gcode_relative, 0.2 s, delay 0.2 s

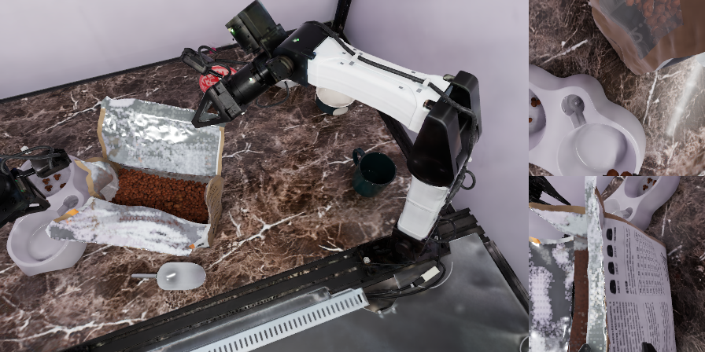R 321 -47 260, -4 85 -52, 65 -38 -66, 31. L 275 278 206, 10 -23 -97, -94 -35 -2, 17. Camera -72 -34 790, 41 -15 -90, -32 -95 1

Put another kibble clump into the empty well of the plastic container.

T1 G91 G1 X0.0 Y0.0 Z0.0 A0.0 B0.0 C0.0 S31.0
T2 G91 G1 X1.1 Y13.7 Z-22.8 A0.1 B0.8 C5.4 S14.5
